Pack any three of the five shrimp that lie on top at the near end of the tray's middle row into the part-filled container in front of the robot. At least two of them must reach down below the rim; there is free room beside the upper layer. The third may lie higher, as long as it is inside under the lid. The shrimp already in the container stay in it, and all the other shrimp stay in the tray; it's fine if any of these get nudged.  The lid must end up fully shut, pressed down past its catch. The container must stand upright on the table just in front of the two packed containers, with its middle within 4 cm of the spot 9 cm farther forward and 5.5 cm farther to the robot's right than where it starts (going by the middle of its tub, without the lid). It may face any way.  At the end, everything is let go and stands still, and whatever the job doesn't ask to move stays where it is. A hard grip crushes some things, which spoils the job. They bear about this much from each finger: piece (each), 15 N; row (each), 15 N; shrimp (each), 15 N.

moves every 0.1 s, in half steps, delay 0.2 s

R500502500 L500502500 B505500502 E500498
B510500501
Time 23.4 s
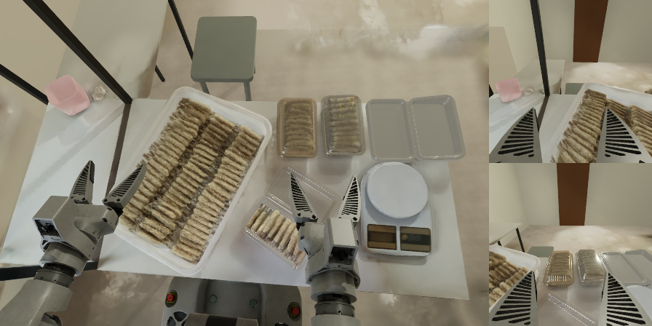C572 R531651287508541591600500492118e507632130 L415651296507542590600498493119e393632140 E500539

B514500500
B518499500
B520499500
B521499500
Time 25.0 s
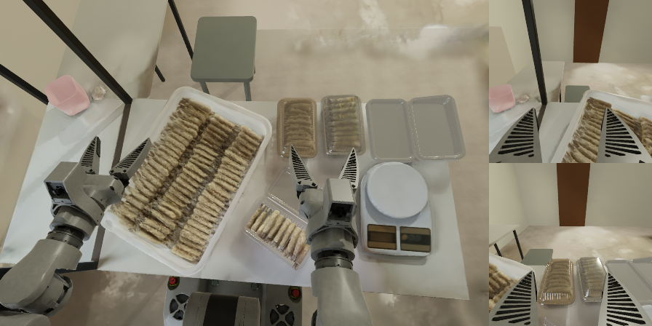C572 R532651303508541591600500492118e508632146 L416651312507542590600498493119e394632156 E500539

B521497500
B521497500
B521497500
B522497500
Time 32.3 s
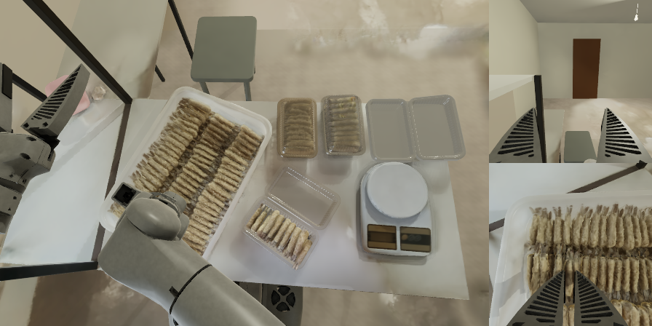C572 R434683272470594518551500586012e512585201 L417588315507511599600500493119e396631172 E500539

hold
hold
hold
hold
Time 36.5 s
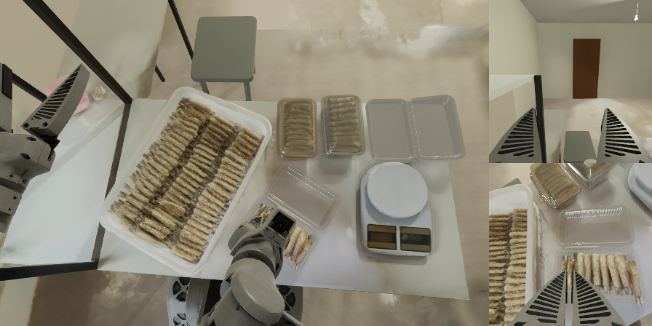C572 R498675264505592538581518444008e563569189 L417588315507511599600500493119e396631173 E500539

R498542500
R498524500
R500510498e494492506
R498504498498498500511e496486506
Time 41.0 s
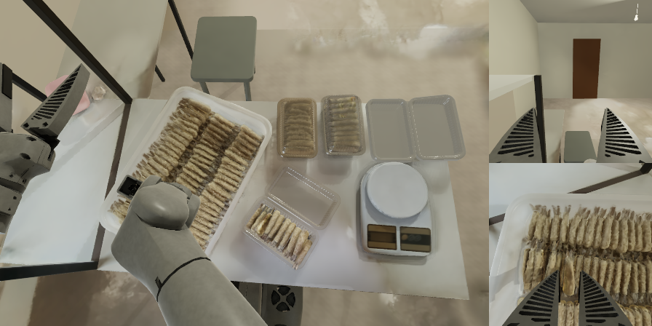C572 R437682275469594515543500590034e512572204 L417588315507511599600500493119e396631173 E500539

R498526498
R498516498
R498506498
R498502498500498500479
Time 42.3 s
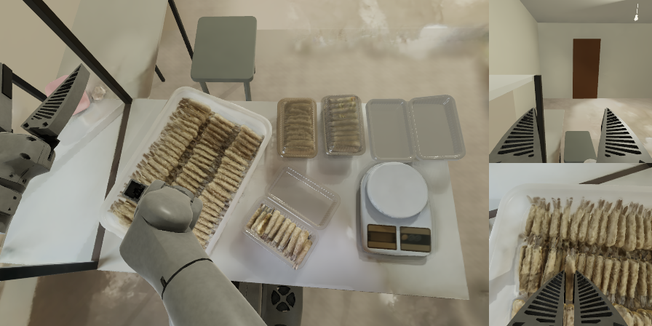C572 R437685274469594515543500590014e512573204 L417588315507511599600500493119e396631173 E500539

R528394502500522502500
R554412498500544504500e584460502
R582454494498554504500e602498494
R595492487496560506500
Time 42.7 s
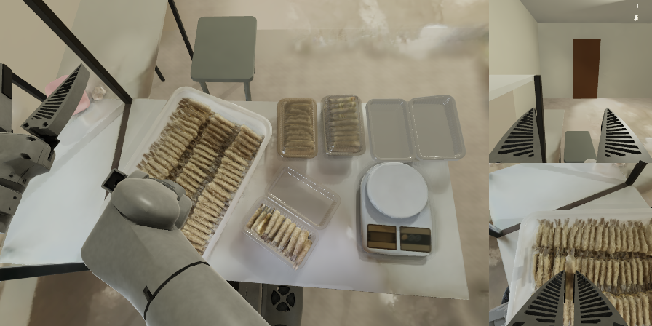C572 R439665274469593518552501585014e519562205 L417588315507511599600500493119e396631173 E500539

R593508483494562506500
R585504487497564508500
R581500490499562508500
R579500488499562508500
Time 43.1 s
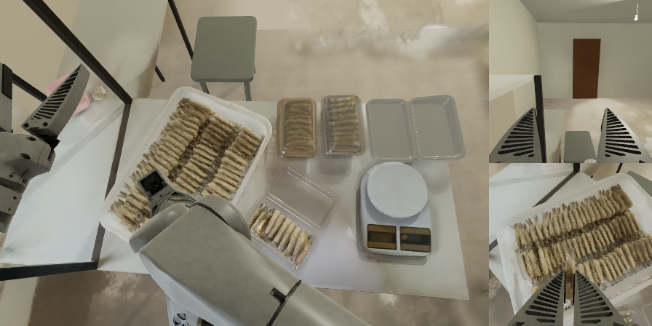C572 R456662272476593529583504556014e539563202 L417588315507511599600500493119e396631173 E500539

R579500490499562510500e570520465
R579502488497564510500
R579500486497564508500
R577500486499562508500
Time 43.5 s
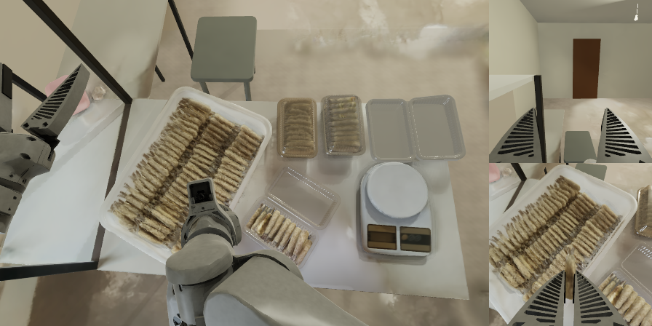C572 R472662270486592537599510514014e554566196 L417588315507511599600500493119e396631173 E500539

R577502486499562508500e532486477
R579502486497564508500e523462486
R566512501501556508500
R553536506502550506500
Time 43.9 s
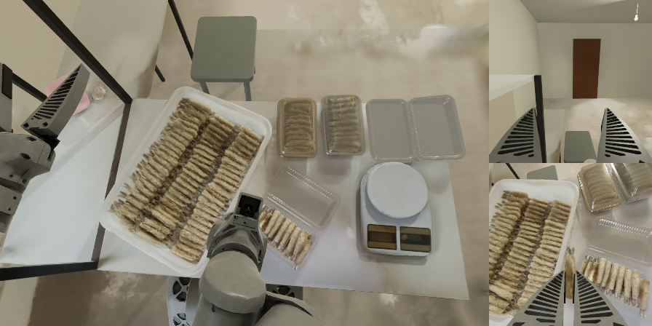C572 R489663266498592538594515469014e562567190 L417588315507511599600500493119e396631173 E500539

R524564498498528502500e485520509
R498572496496508500500e477516516
R490536503
R496514496
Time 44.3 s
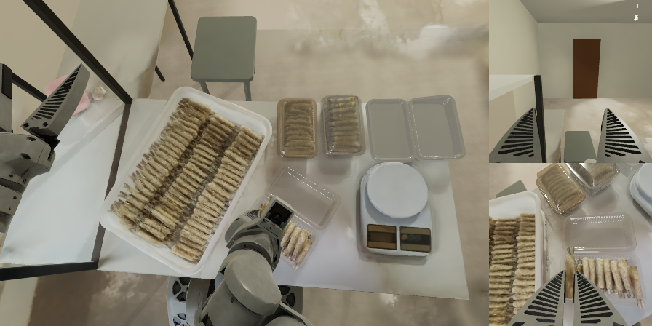C572 R497671267506592538582518445014e562567190 L417588315507511599600500493119e396631173 E500539

R500506496
R500506496
R500504496
hold
hold
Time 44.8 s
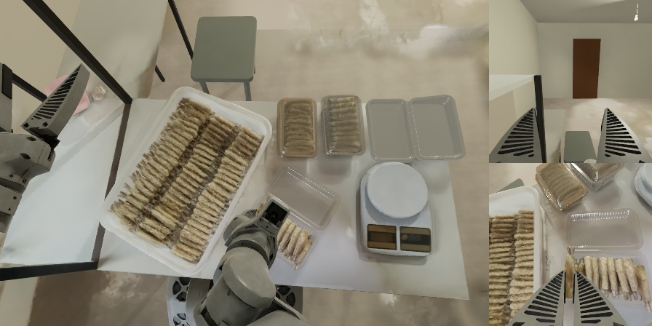C572 R496674268505592538582518445014e560569192 L417588315507511599600500493119e396631173 E500539

hold
R496522502
R492540505
R492542505
R494534506
R496528506
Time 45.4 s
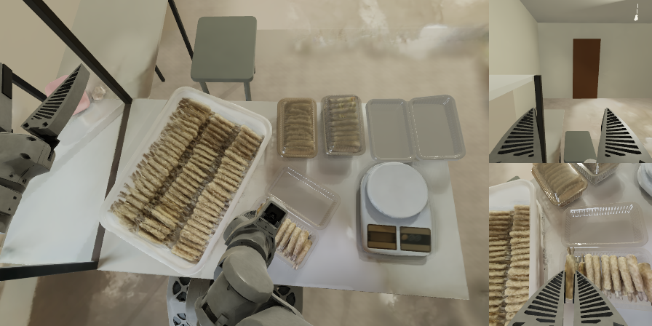C572 R495679267505593537581518444014e559571192 L417588315507511599600500493119e396631173 E500539

R496524504
R498512504
R500502504
R500498506502498500511e498488504
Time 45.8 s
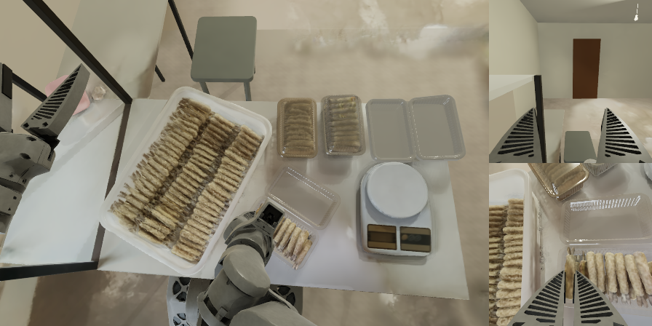C572 R494685268505593537581517444014e557574193 L417588315507511599600500493119e396631173 E500539

R500498506502498500511e496488504
R500494504500500500507
R500496504
R498496502
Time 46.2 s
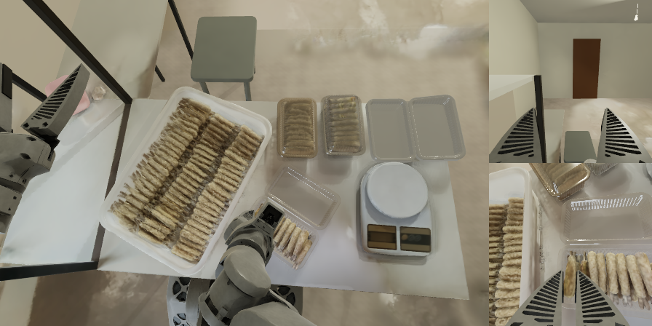C572 R494685268505593538582518445022e557573193 L417588315507511599600500493119e396631173 E500539

hold
hold
hold
R502468498
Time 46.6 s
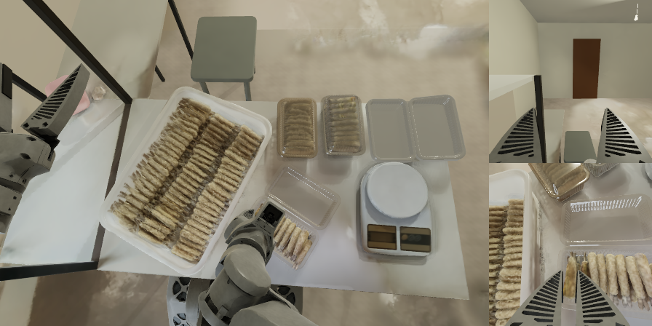C572 R495685268505593538582518445023e557572193 L417588315507511599600500493119e396631173 E500539

R508438495
R504402496502494498500
R496382494502486498500
R460418499504464496513
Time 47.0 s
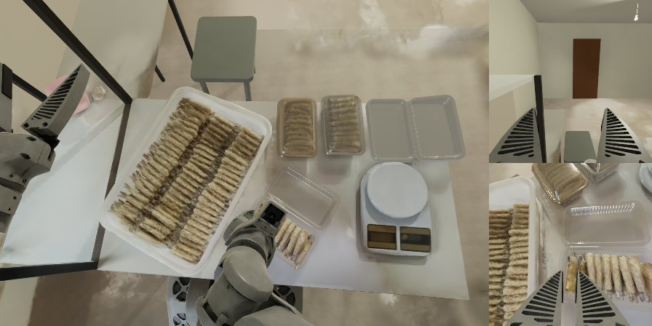C572 R495677267505593537582517446023e559568193 L417588315507511599600500493119e396631173 E500539

R432464503504446494513
R418492500501436492507
R420498500501436492500
R420500498503438492500
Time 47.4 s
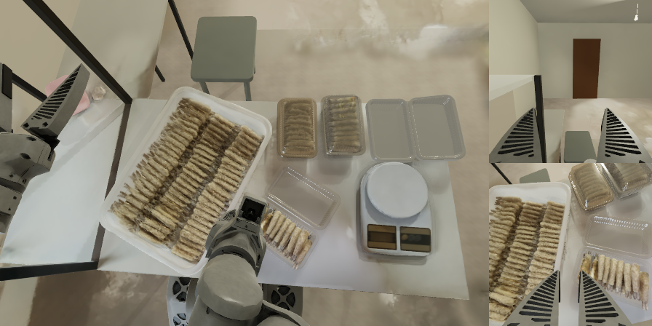C572 R485664266497592538595515472034e559559193 L417588315507511599600500493119e396631173 E500539

R420502498503438490500
R420502498501438490500e442476529
R420502498501438490500e438482529
R420500498503438490500
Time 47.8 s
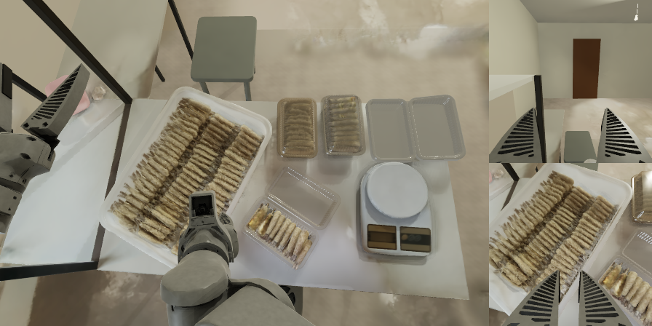C572 R467663265484592535598510516034e551556197 L417588315507511599600500493119e396631173 E500539

R415500496503438492500
R415504494501436492500
R415508494501438490500
R422532498501448492500
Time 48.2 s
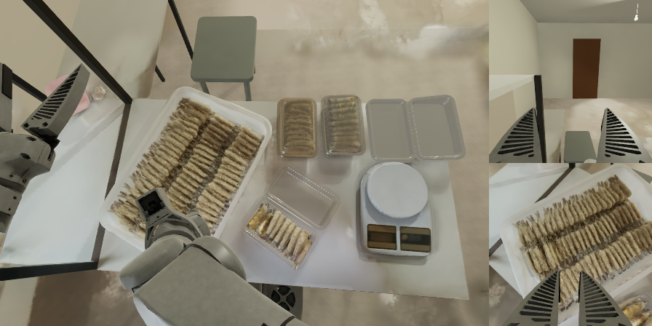C572 R451663265475593528582504558034e538554202 L417588315507511599600500493119e396631173 E500539

R424556502502454494500e411554511
R448568502500474496500e434564505
R468570498498492498500
R486542499
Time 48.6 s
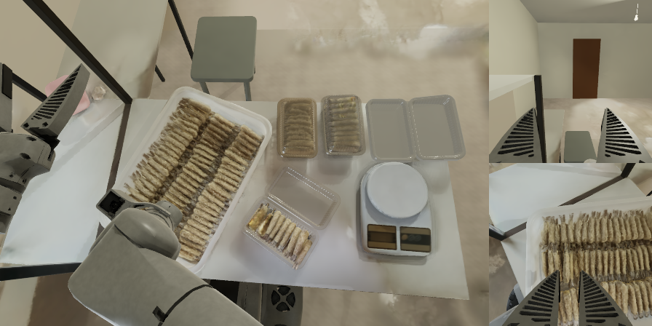C572 R436670266471594520557500582034e522559205 L417588315507511599600500493119e396631173 E500539

R496518500
R502504504
R502504504
R502504504
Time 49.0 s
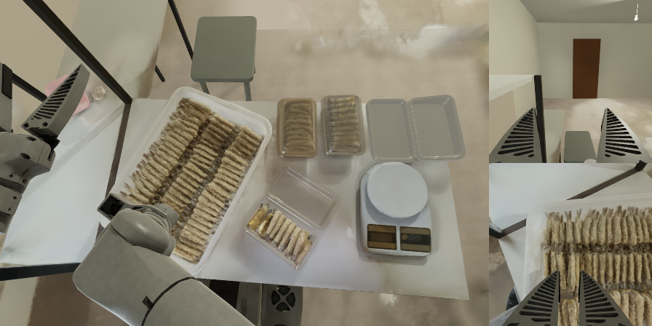C572 R433676265471594518555501584034e517565205 L417588315507511599600500493119e396631173 E500539

R502504506
R502504504
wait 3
R496510506500500500485
R491520513500502500485
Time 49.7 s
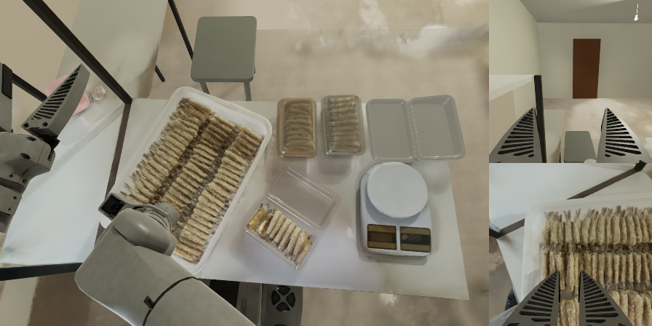C572 R433677265471594519555500584034e516566205 L417588315507511599600500493119e396631173 E500539

R491526509500502500493
R492528503
R496526500
R498524498
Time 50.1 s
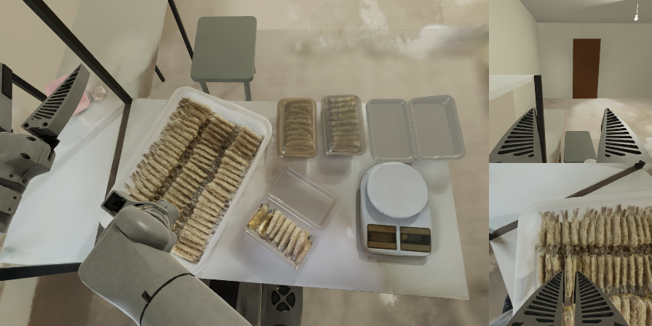C572 R432680267471594519556500583018e514569205 L417588315507511599600500493119e396631173 E500539

R500514498
R500506500
R500504498500500500489
R500502498500500500489
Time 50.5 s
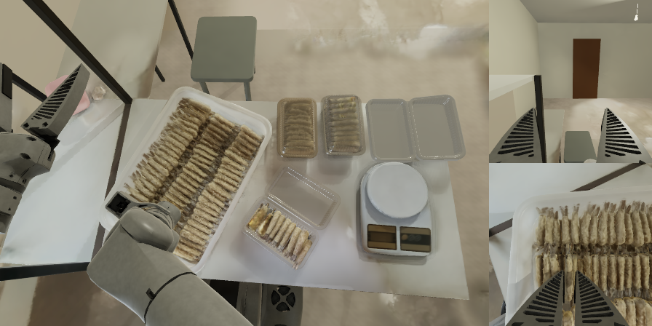C572 R432684268471594519556500583018e513571205 L417588315507511599600500493119e396631173 E500539

hold
hold
hold
hold
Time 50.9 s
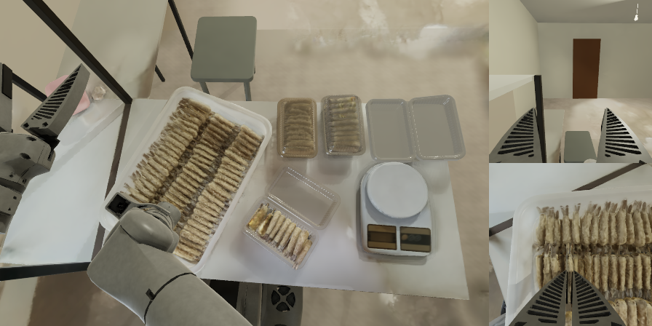C572 R431684267471594519555500583007e513570205 L417588315507511599600500493119e396631173 E500539

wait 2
R500474500
R500448500
R502406502
R510378501
R562406495496500502500
R610444490494500504500e616470493
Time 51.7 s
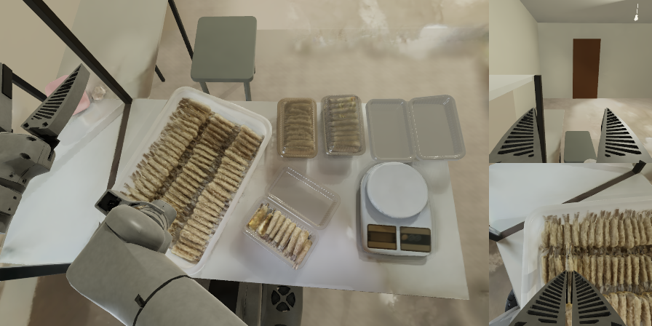C572 R432672267471594519555500583007e517564205 L417588315507511599600500493119e396631173 E500539

R641474487492502505500e635492482
R647492481490504507500
R645498479490504507500
R641494483492504507500
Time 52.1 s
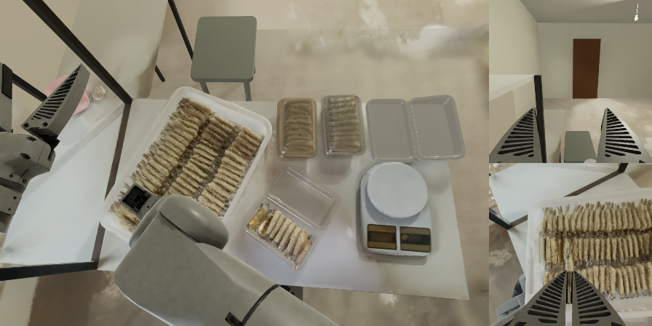C572 R453662263469594514555506583007e537557203 L417588315507511599600500493119e396631173 E500539

R639492485492502507500
R639492485492502507500e592514441
R639490485492504507500e584520439
R641500477490504507500
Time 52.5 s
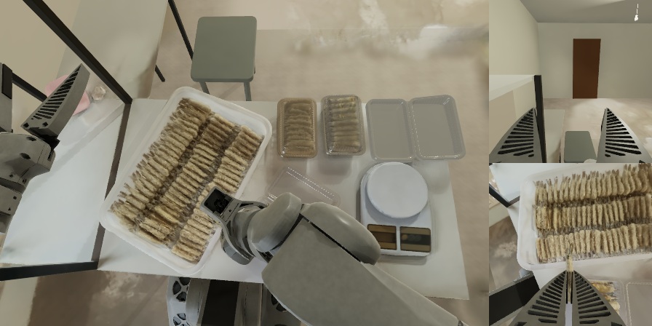C572 R482662259465593509555513582007e558556193 L417588315507511599600500493119e396631173 E500539

R621522483492504505500
R594536497494502506500
R546554504
R507566508
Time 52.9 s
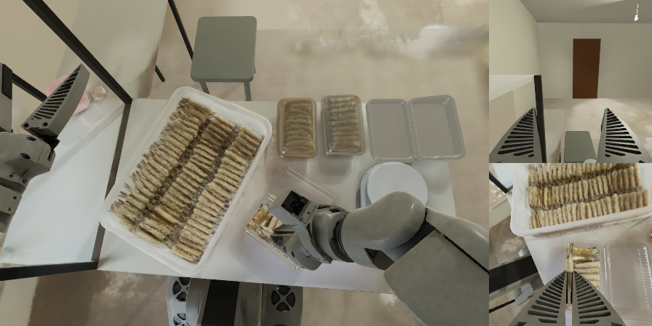C572 R508665255461592504556520581007e571559183 L417588315507511599600500493119e396631173 E500539

R492542503
R496516500e498518502
Re500512498
R502502498
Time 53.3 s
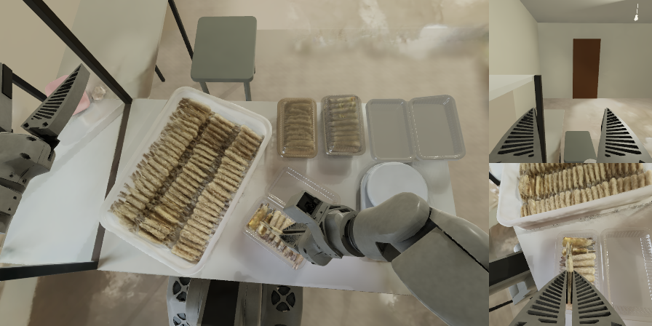C572 R511674256460592503556522580007e571564183 L417588315507511599600500493119e396631173 E500539

hold
hold
hold
hold
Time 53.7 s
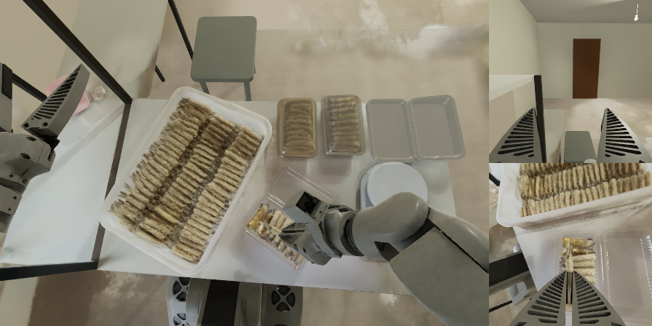C572 R511674256460592503556522580007e571566183 L417588315507511599600500493119e396631173 E500539

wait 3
R494512502
R490524507500502498500
R490528507
R490524501
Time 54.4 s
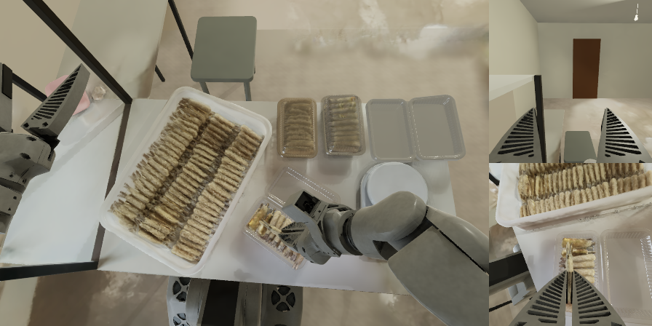C572 R510675256461592503556521580007e570566183 L417588315507511599600500493119e396631173 E500539

R496512504500500502526
R499504510500500502526
R505508516500500502515
R512516521
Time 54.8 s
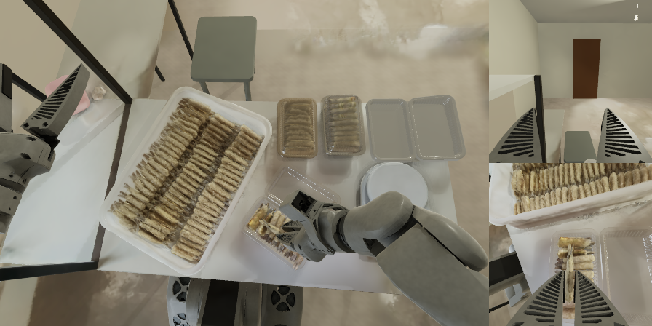C572 R510679257461592503556521580023e569568184 L417588315507511599600500493119e396631173 E500539

R514512525
R516506525
R509504515
R502504504
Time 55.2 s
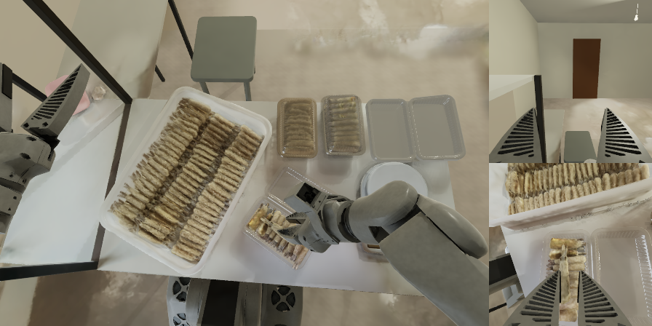C572 R512680262461592503556521580031e567570186 L417588315507511599600500493119e396631173 E500539

R500504498
R500504498
hold
hold
R502504498
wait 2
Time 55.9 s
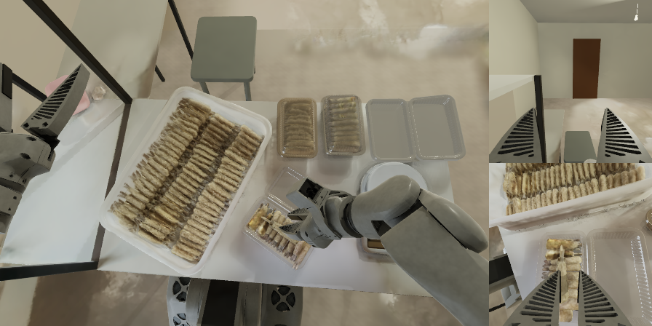C572 R513680263461592503556521580031e566570187 L417588315507511599600500493119e396631173 E500539

R516474495502500500500
R533448491506500502500
R581466508521504506477
R618498521533504512477
R634516522537506515491
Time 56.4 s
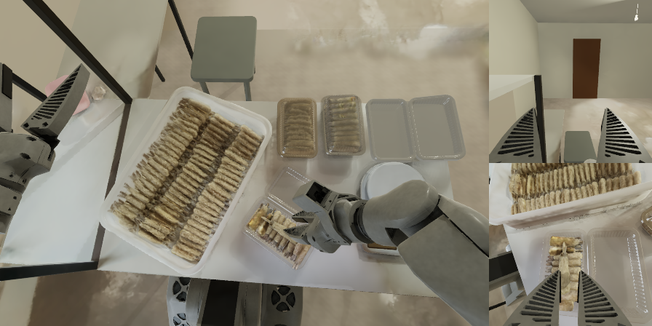C572 R518676262459591507555519581024e571568182 L417588315507511599600500493119e396631173 E500539

R630520520537506515500
R609522514529506512500
R585520506521506508500e512540453
R544512501510502503500e504526476
